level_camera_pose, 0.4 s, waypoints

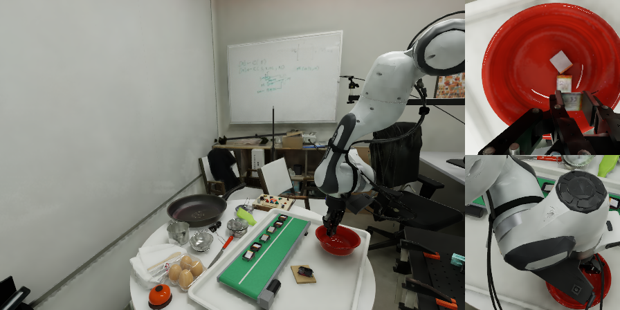R 367 525 807, -5 100 5, -78 -1 -63, 26. Camera 604, -1 24 97, 100 4 0
R592631452495600505422499437026

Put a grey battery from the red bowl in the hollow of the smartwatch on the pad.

R581623438500600500409500459000
